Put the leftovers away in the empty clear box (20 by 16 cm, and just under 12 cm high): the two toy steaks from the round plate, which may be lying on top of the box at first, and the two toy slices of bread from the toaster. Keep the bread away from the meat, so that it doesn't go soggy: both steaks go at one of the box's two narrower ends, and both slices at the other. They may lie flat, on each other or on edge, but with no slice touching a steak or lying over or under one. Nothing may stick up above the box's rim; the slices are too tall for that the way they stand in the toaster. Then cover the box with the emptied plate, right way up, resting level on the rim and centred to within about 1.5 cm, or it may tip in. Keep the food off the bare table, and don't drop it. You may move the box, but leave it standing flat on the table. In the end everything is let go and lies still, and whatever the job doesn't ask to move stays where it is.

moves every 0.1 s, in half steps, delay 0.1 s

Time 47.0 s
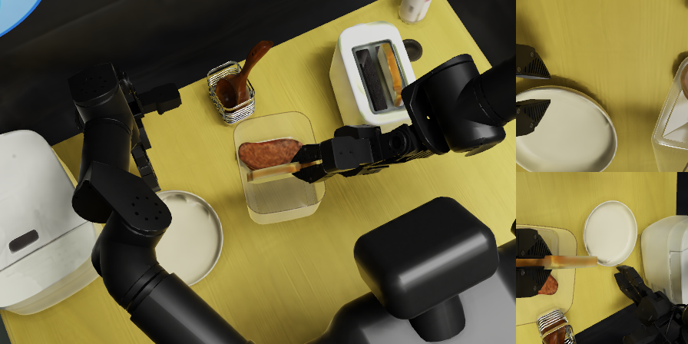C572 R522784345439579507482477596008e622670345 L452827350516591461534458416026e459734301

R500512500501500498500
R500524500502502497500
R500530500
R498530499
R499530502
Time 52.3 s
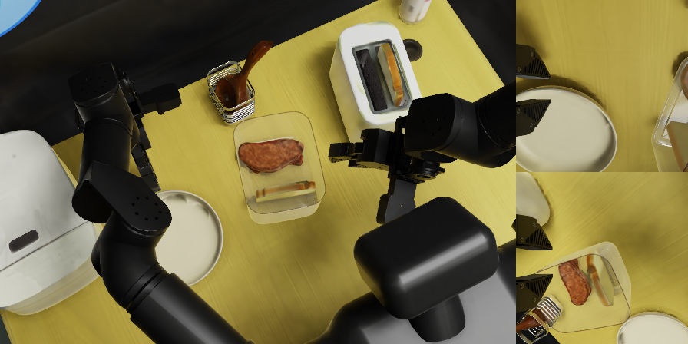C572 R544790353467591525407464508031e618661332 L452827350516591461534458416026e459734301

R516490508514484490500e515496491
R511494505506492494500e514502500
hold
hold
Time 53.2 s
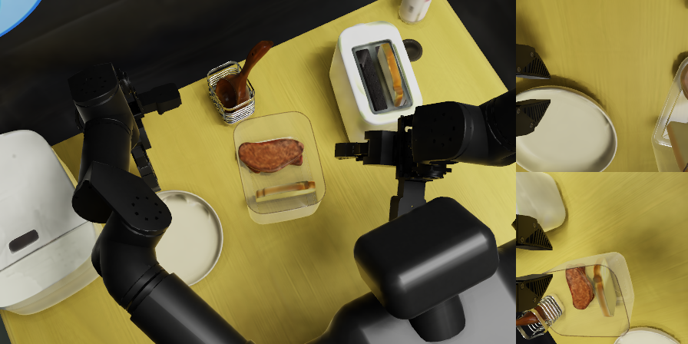C572 R546789354470591529405469497031e620660329 L452827350516591461534458416026e459734301

R552504555520492484500e510498495
R562502566524492482500e513498494
R566498571526490479500e513498494
R569494571526490479500e516498494
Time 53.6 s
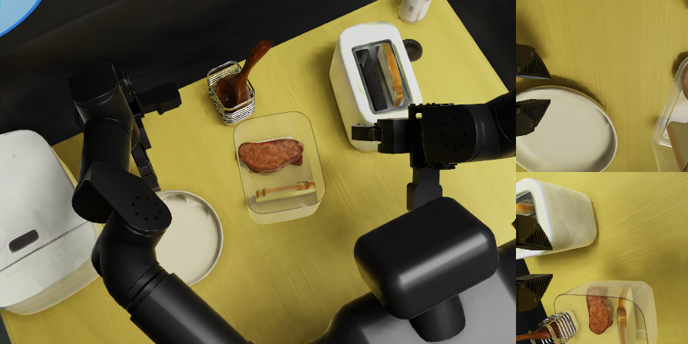C572 R557789367478588542403483484031e622660329 L452827350516591461534458416026e459734301

R566488567525490480500e517498492
R560488558524490482500e517498492
R551488547520492484500e513500494
R539490532514496490500e510500495
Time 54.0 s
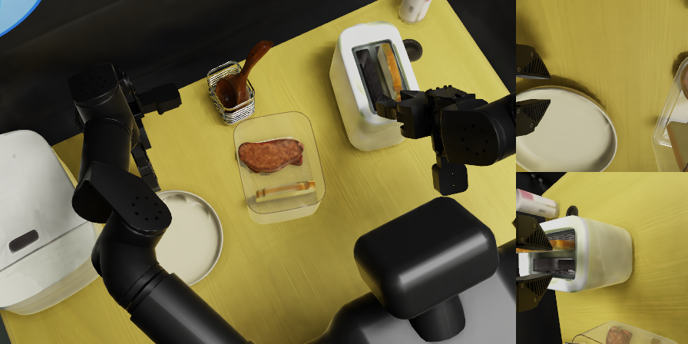C572 R569786381486581557403501474031e624660327 L452827350516591461534458416026e459734301

R523494520509498494500e508500495
R511498505e503500499
R504502498
hold
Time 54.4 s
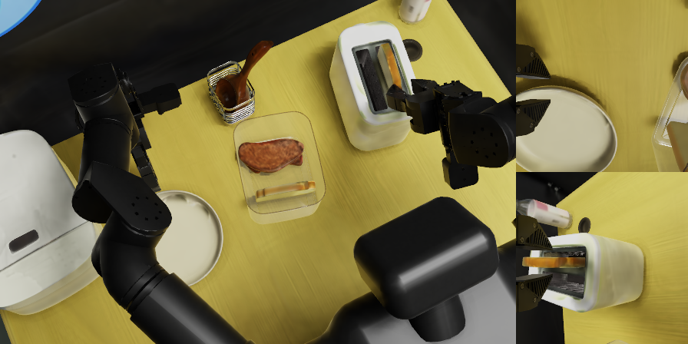C572 R573785385488578561404506473031e625660327 L452827350516591461534458416026e459734301

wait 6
R498512506
R498522511500502500500
R497526512
R496526514e495522542
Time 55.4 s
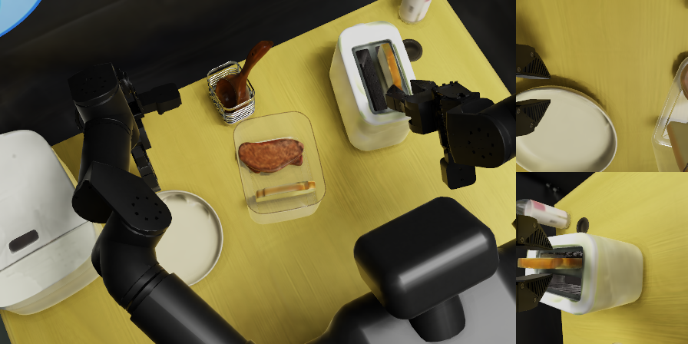C572 R573788386489578561404506474031e624662331 L452827350516591461534458416026e459734301

R493526515498500499500e498524544
R496528514
R495524518
R495522518
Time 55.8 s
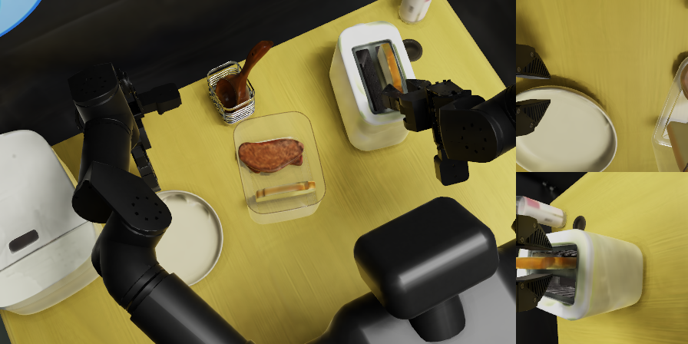C572 R572793389489579561404507474031e622666338 L452827350516591461534458416026e459734301

R496520517
R497520515e498520529
R499512509500502500494e504514519
R501504503500502500494
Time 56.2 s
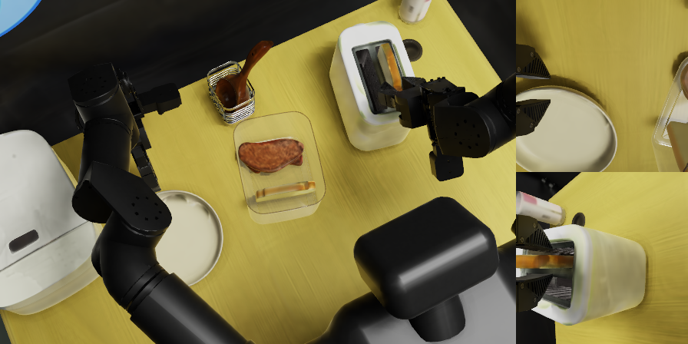C572 R572797392489579561404507474030e620668343 L452827350516591461534458416026e459734301

R497500501500500500488
R497498501500500500488
R497498501500500500488
R498498503502500501490
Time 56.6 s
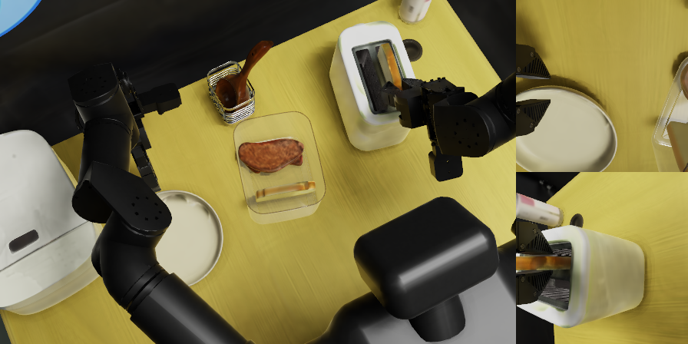C572 R572797392490579560403507475018e620669344 L452827350516591461534458416026e459734301

R499498502502500501491
R500500500500500500493
R501502498498500499494
R500500500500500500495
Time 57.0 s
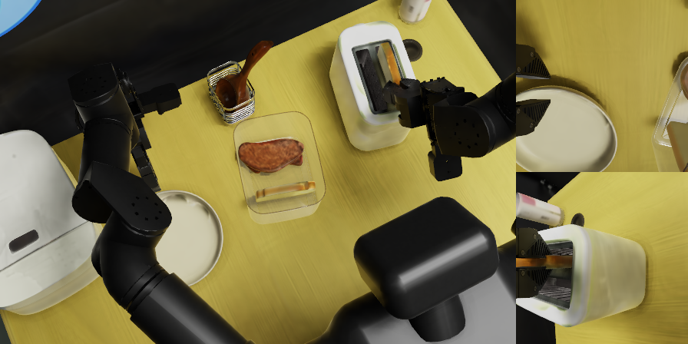C572 R572797392490579561403507475008e620669344 L452827350516591461534458416026e459734301

R499498502502500501495
R500500500500500500495
R501502498498500499504
R500488500
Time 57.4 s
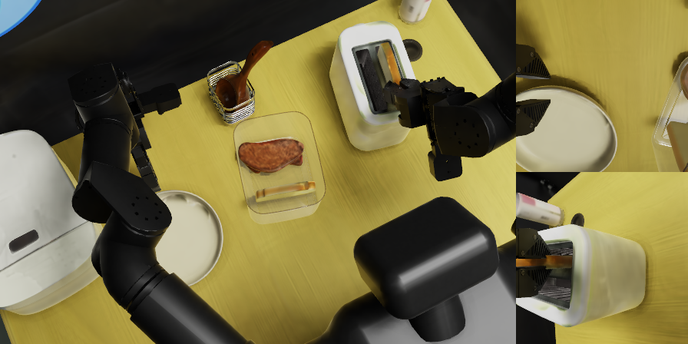C572 R572797392490579561403507475008e620669343 L452827350516591461534458416026e459734301

R497474501
R495466504
R494466506
R495466504
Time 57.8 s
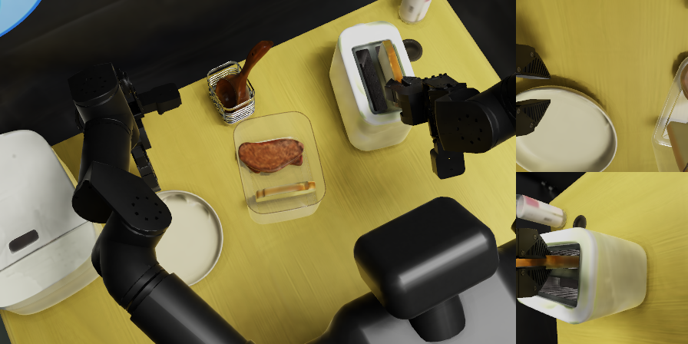C572 R572793391490579560403507475008e623667340 L452827350516591461534458416026e459734301

R495466504
R495466504
R493466503
R493466503
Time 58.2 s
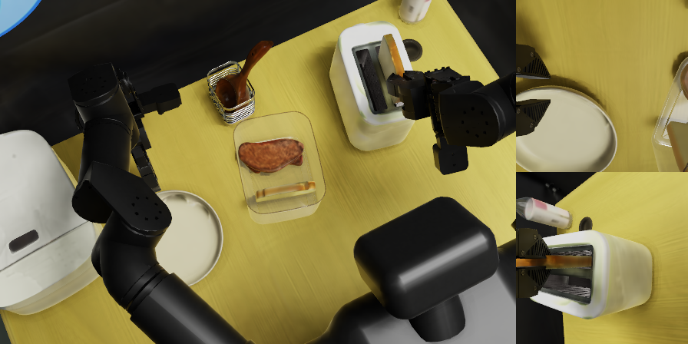C572 R571787391490579560403507475008e626664334 L452827350516591461534458416026e459734301

R495466504
R495466504
R495466504
R494466501
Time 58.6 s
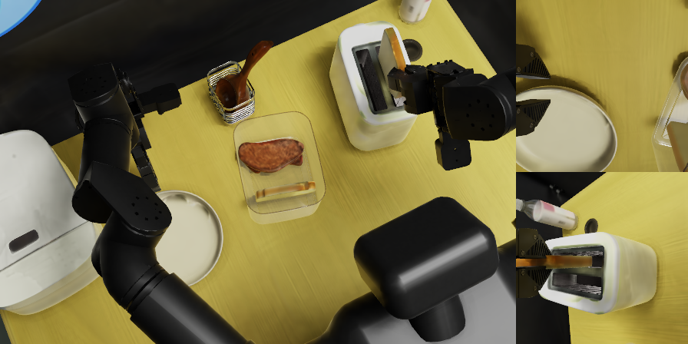C572 R571782391490579560403507475008e629662330 L452827350516591461534458416026e459734301

R494466501501502503500
R493466500e525500483
R491472499497514512500
R486476496490526522500
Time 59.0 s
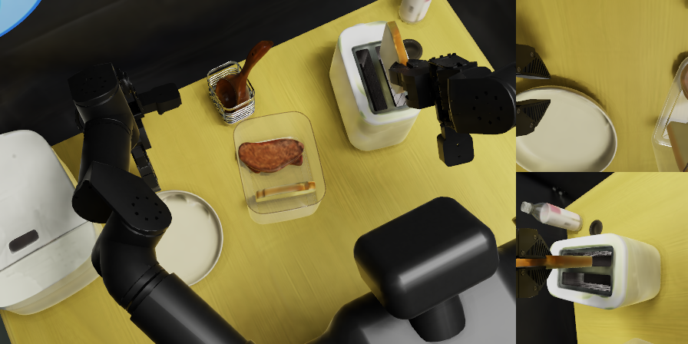C572 R570775391490580560403505478008e634662326 L452827350516591461534458416026e459734301

R485482493489528524500
R484484495489526524500
R487488491489526524500
R487486491489528524500
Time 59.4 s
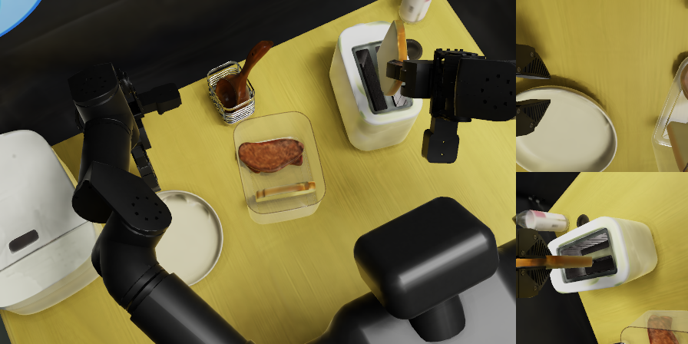C572 R568773390489582556401490496008e640664327 L452827350516591461534458416026e459734301

R486488489488528523500
R485488490489528524500
R487488491489526524500
R486490489488526523500
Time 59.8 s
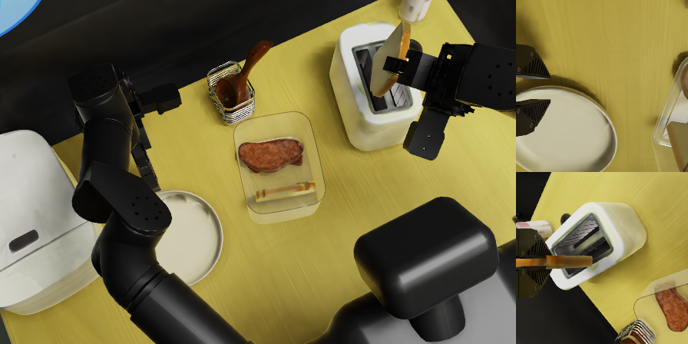C572 R566770388486585551407471522008e645667329 L452827350516591461534458416026e459734301

R485488490489528524500
R483488489489526524500
R484490487488526523500
R485490490489528524500e506506502
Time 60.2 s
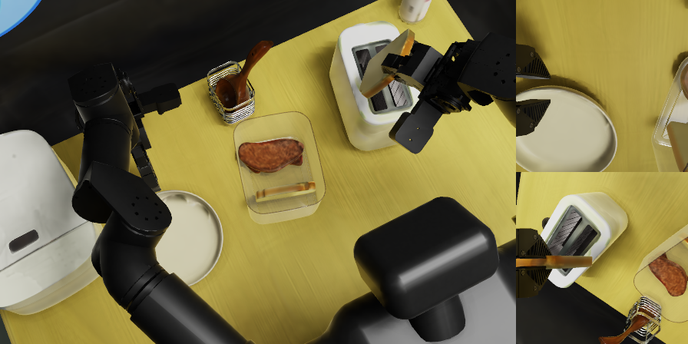C572 R564768386482587546420460544008e648670331 L452827350516591461534458416026e459734301

R484488492489528524500e504504500
R485486493489526524500
R484486495491522521500
R489490495492518516500
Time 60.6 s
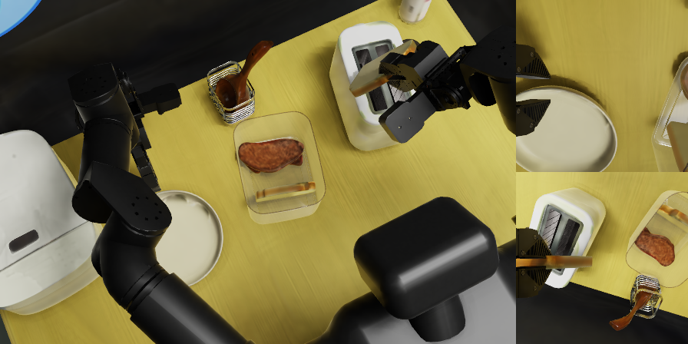C572 R562767384477587544436453561008e650672332 L452827350516591461534458416026e459734301

R489490495493516515500
R491492496493516515500
R493494500497508508500
R496496502
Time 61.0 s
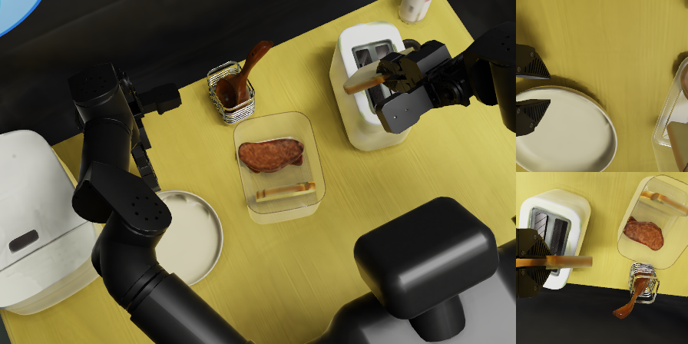C572 R560765383473587542450450571008e651673333 L452827350516591461534458416026e459734301

R497498501
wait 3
R490504493498500503500e496498502
R471520472493496507500e484494506
R446540444485490512500e466486512
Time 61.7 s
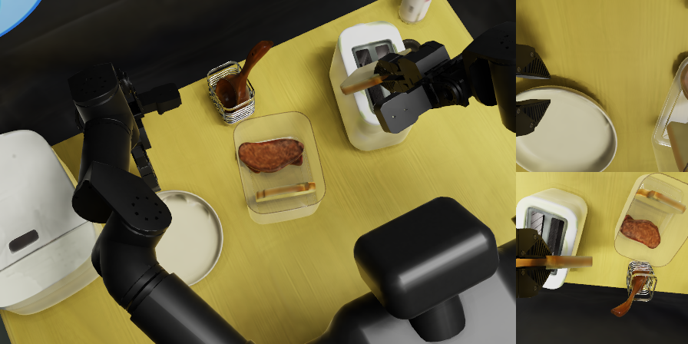C572 R559765382472586542452450572008e650673333 L452827350516591461534458416026e459734301

R426554419478488516500e449482517
R417560404473494520500e435482523
R411558398469500523500e425484528
R410548399467506526500e421488527
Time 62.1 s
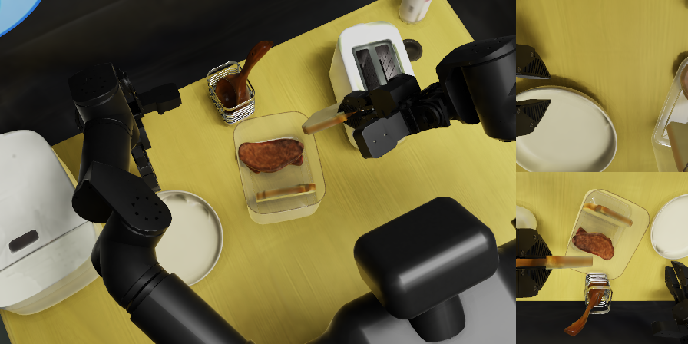C572 R544774367457586527455454576008e641670336 L452827350516591461534458416026e459734301

R418538416471514527500e422494526
R433532438473518523500e427500524
R448526455478520519500e435504523
R466520476484520514500e449506517
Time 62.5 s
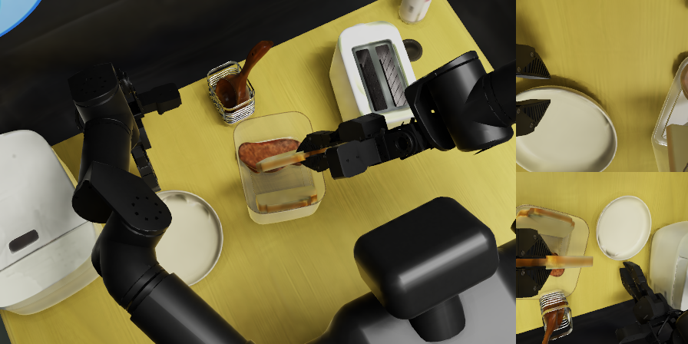C572 R524781350440579514474464590008e624668341 L452827350516591461534458416026e459734301

R482516484490512505500e469504511
R495508492e487502506
R498502496
hold
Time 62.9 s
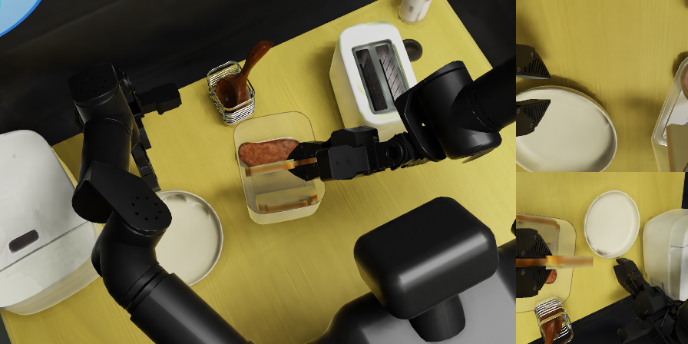C572 R520783347438578514482469593008e618669344 L452827350516591461534458416026e459734301

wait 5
R500512500
R502522501
R504532500
R503534502
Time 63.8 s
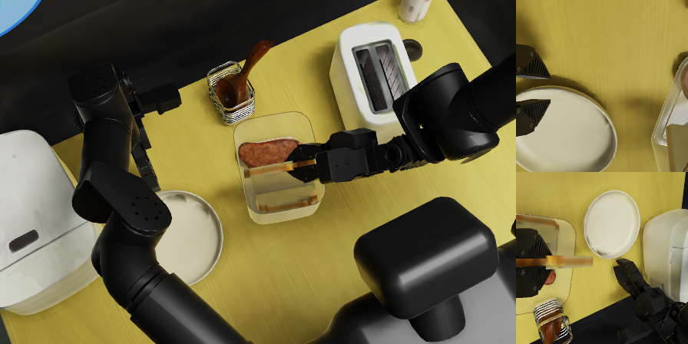C572 R520785347438577514482468593008e617670345 L452827350516591461534458416026e459734301

R504534500
R504532500
R504532500
R502532501
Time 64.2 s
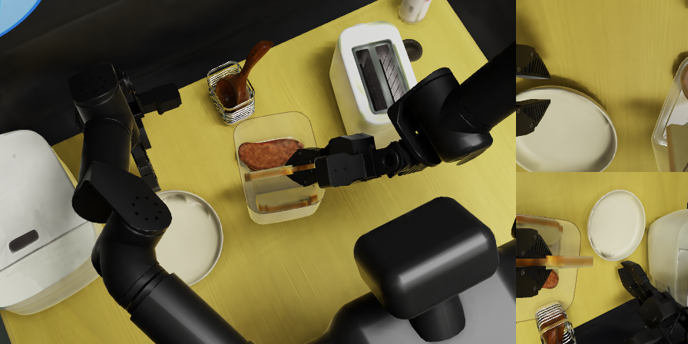C572 R520792347438577514482468593008e613674350 L452827350516591461534458416026e459734301

R502534501
R504534500e489530528
R504534500e493532529
R503532499
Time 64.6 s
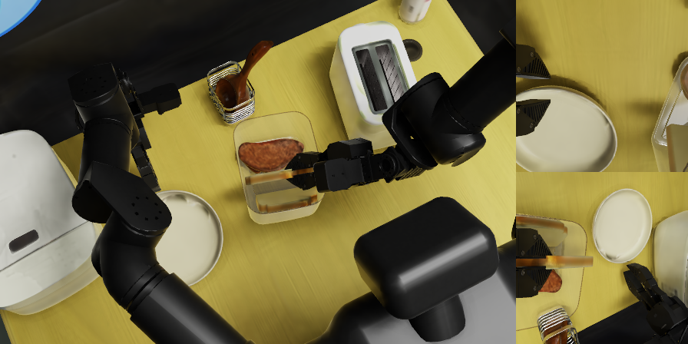C572 R520798347438577514482468593008e609679354 L452827350516591461534458416026e459734301

R501530498
R503532499
R503532499
R504534500
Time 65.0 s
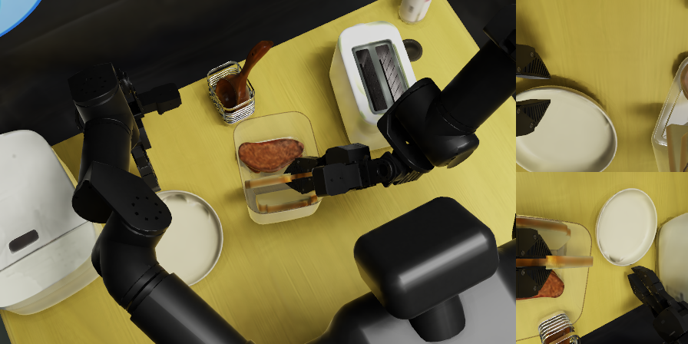C572 R520804347438577514482468593008e607684358 L452827350516591461534458416026e459734301

R504534500e493534522
R504534500e496536524
R500530500
R500530500
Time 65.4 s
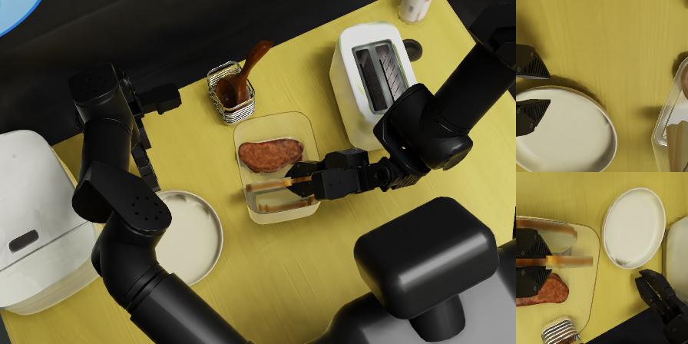C572 R520810347438577514482468593008e604690362 L452827350516591461534458416026e459734301

R503526499
R506522499
R503512499500500500515
R502504501500500500515e510510507
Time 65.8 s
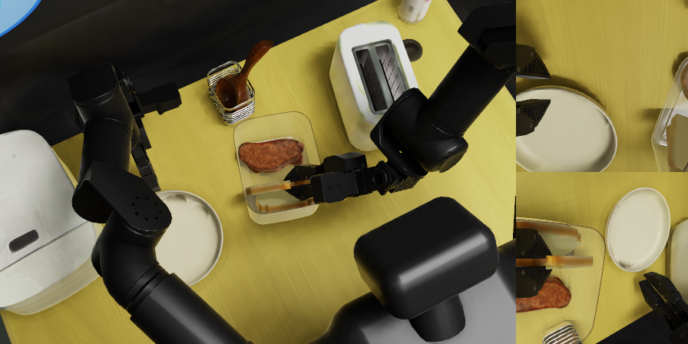C572 R520814347438577514482469593010e603694364 L452827350516591461534458416026e459734301

R503500502500500500511e513508506
hold
R503488499
R506476499
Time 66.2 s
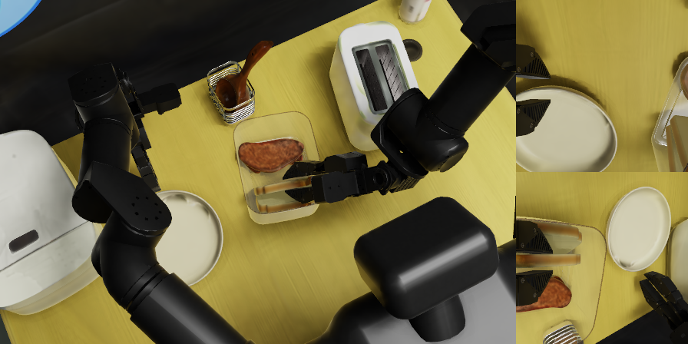C572 R520814347438577514482468593022e604695365 L452827350516591461534458416026e459734301

R507470500
R509470501
R512470500
R512470500
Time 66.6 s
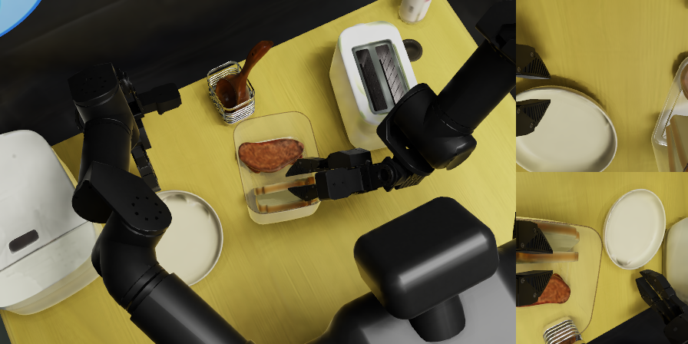C572 R522809347438577514482469593022e608690363 L452827350516591461534458416026e459734301

R512474500
R517478506500500500540
R523482508500500500540
R525482509501502498540
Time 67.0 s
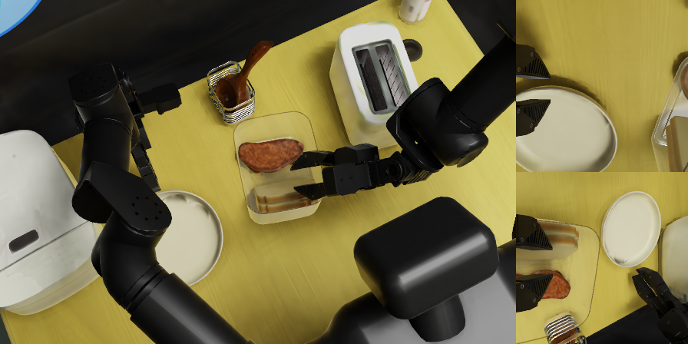C572 R524804347438577514482469593031e613686360 L452827350516591461534458416026e459734301

R526482507501502498540
R525482509500500500540
R525484509500500500536
R524482511500500500522
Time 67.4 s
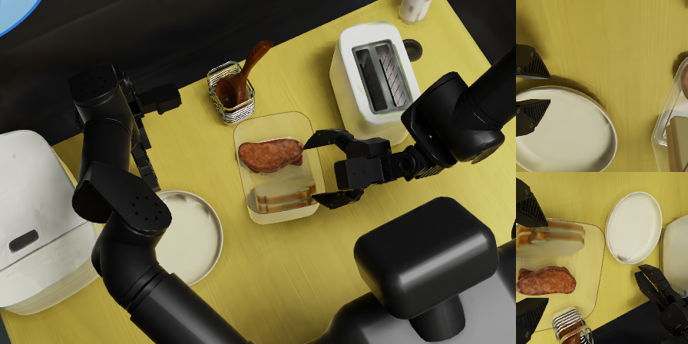C572 R528800349438577514482468593086e620683358 L452827350516591461534458416026e459734301

R525482506500500500511
R525482509
R526484507
R525482509
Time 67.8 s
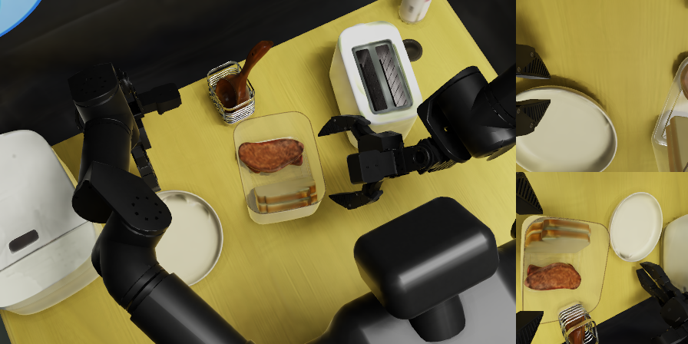C572 R534797351438577514482468593108e629681354 L452827350516591461534458416026e459734301

R523482508
R523482508
R523484508
R525482509
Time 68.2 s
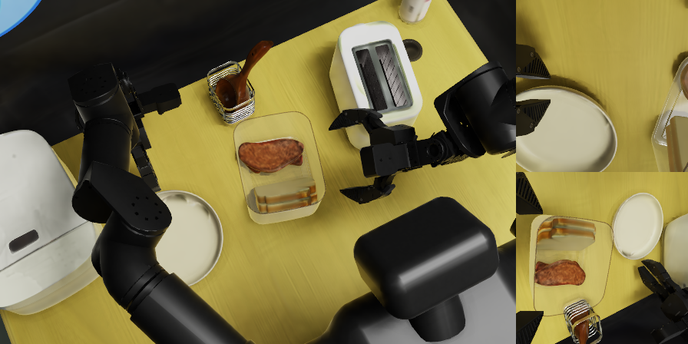C572 R538793352438577514482468593108e637679350 L452827350516591461534458416026e459734301

R525482509
R523482508
R523482508
R523482508
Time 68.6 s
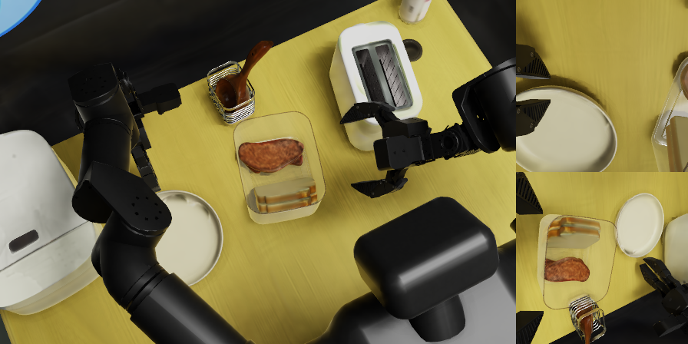C572 R542790354438577514482468593108e644679346 L452827350516591461534458416026e459734301

R523482508
R523482508
R523482508
R523482508
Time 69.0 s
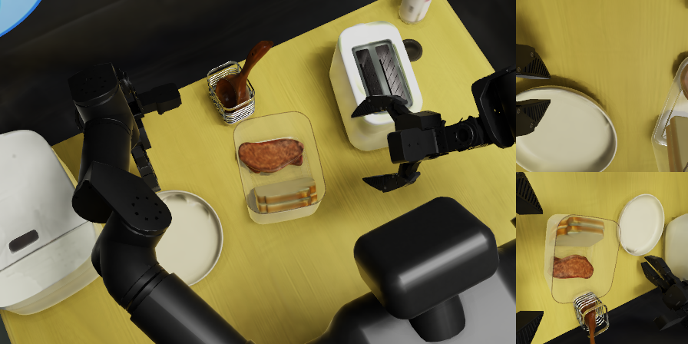C572 R548786355438577514482468593108e652678339 L452827350516591461534458416026e459734301

R522484507
R522484507
R523482508
R516488505
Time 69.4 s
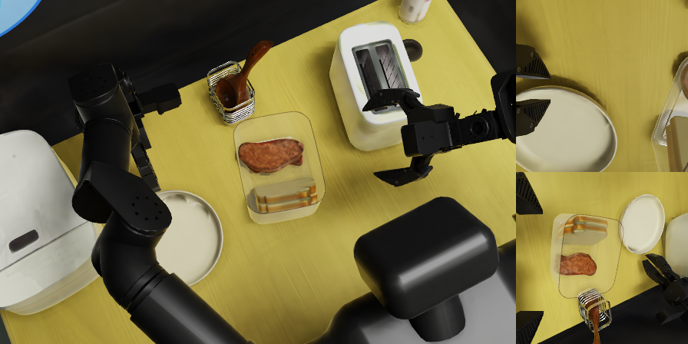C572 R552783357438577514482468593108e658678332 L452827350516591461534458416026e459734301

R503496502
R500502496
R500502496
hold
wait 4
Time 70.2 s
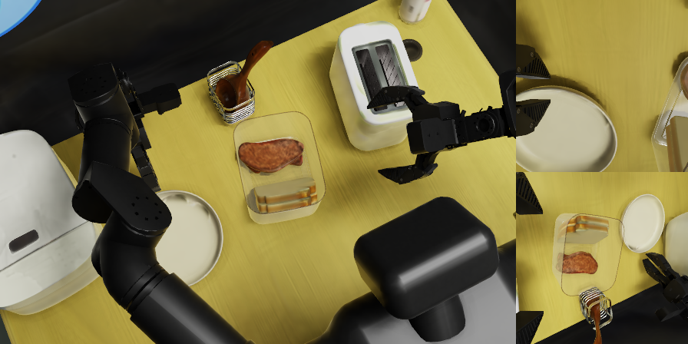C572 R553782357438577515482468593108e660678330 L452827350516591461534458416026e459734301

L500512496
L502522489
L505528484
L504530483
L504530483
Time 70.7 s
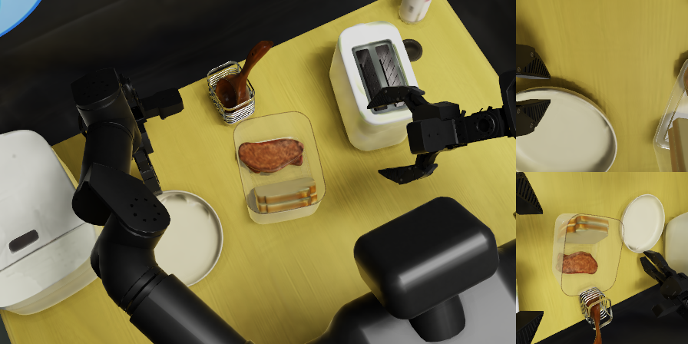C572 R553782357438577515482468593108e660678330 L452831349516591461534458416026e458735300

L503524485
L501520487
L501516491
L499516490
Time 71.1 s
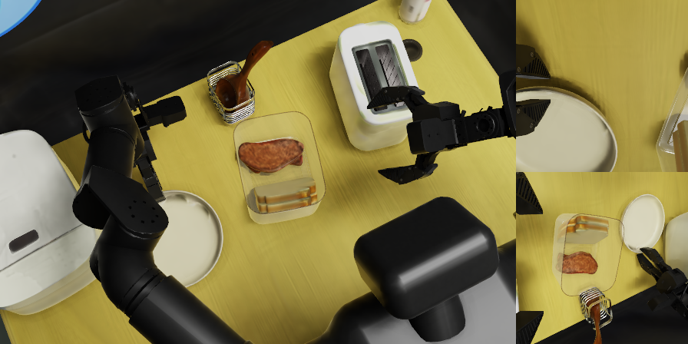C572 R553782357438577515482468593108e660678330 L453835347516591461534458416026e457737299

L500510493500498500474
L499504494500498500474
L498502496500500500482
L498500499500500500493
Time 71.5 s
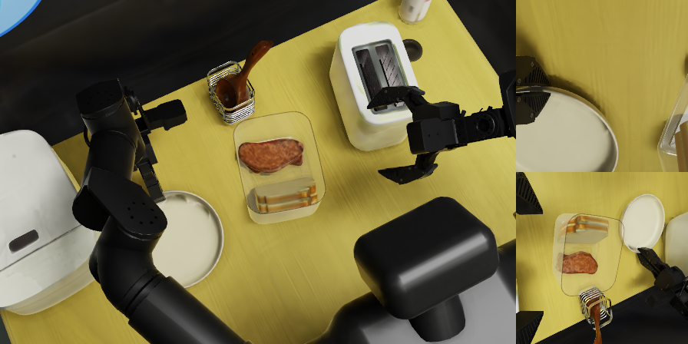C572 R553782357438577515482468593108e660678330 L454836346516591461534458416007e457737299

L498500499500500500493
L497500498500500500493
L498490499
L498478499
L499468502500496500493
L500468500500490500493
